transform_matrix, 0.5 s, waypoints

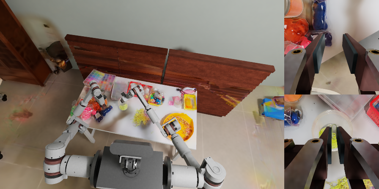R 590 153 134, 32 29 -90, 68 -73 1, 7. L 475 300 198, 0 -1 -100, -65 -76 0, 27. Camera -104 -37 1333, 54 3 -84, 9 -100 3
right matrix: 0.657 0.682 0.321 0.590 0.619 -0.731 0.286 0.153 0.430 0.010 -0.903 0.134; gripper: 0.007
left matrix: 0.756 -0.654 0.003 0.475 -0.654 -0.756 -0.006 0.300 0.007 0.002 -1.000 0.198; gripper: 0.027

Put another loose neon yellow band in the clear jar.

right matrix: 0.678 0.656 0.331 0.603 0.590 -0.755 0.286 0.175 0.437 0.001 -0.899 0.133; gripper: 0.000
left matrix: 0.756 -0.655 0.003 0.475 -0.655 -0.756 -0.006 0.300 0.007 0.002 -1.000 0.198; gripper: 0.028
